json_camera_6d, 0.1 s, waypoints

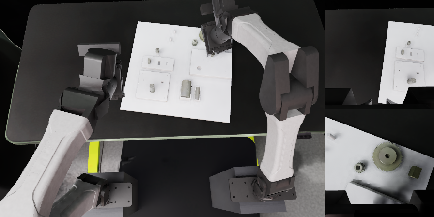R 185 -203 871, -10 -5 99, 97 -24 9, 33. L -144 -62 690, -3 -41 91, 100 -3 2, 25. Camera 786, 0 -35 -94
{"right": {"position": [0.185, -0.203, 0.871], "rotation": [-0.230, -0.970, -0.074, 0.968, -0.236, 0.088], "gripper": 0.033}, "left": {"position": [-0.144, -0.062, 0.690], "rotation": [-0.014, -0.911, -0.412, 0.999, -0.026, 0.023], "gripper": 0.025}}

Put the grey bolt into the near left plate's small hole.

{"right": {"position": [0.186, -0.200, 0.871], "rotation": [-0.232, -0.971, -0.064, 0.968, -0.237, 0.086], "gripper": 0.033}, "left": {"position": [-0.145, -0.063, 0.690], "rotation": [-0.014, -0.915, -0.404, 0.999, -0.025, 0.021], "gripper": 0.025}}
